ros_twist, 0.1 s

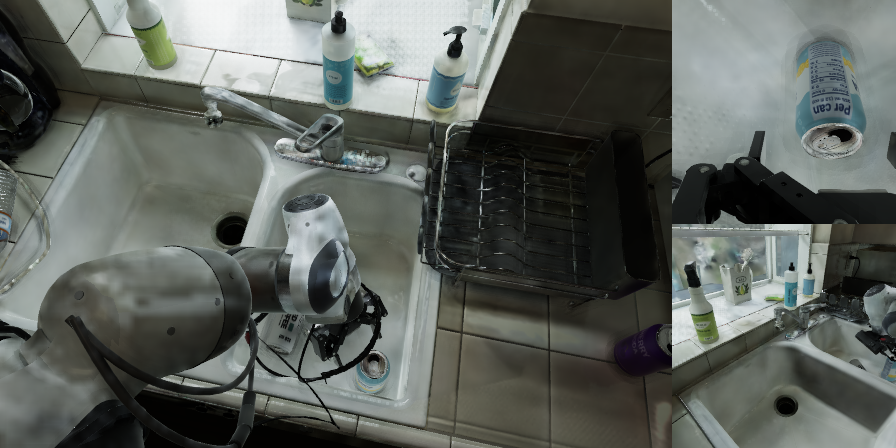R 384 -246 -51, -36 -36 -86, 79 -61 -8, 88. Camera 184 -258 828, 45 13 -88, 27 -96 0

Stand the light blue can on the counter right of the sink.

twist: {linear: {x: 0.000, y: 0.000, z: 0.000}, angular: {x: 0.01, y: 0.01, z: -0.02}}
gripper: {position: 0.088}
